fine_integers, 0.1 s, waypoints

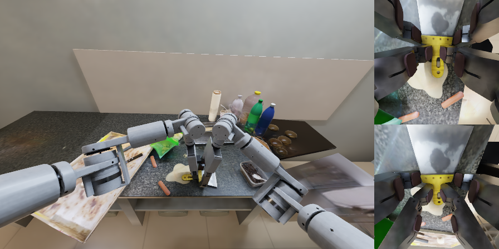R 511 -112 14, -1 18 -98, -100 5 2, 79. L 511 -80 24, 0 -17 -99, -100 0 0, 25. Base. Camera 61 1 760, 80 -2 -60, 0 -100 4
51112,-11172,1395,-20770,21915,2089,7878,51081,-7998,2438,21325,-21296,1853,2527,0,0,0

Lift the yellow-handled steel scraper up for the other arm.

51101,-11184,1383,-20728,21977,2102,7699,51065,-7994,2554,21177,-21229,1874,4910,0,0,2
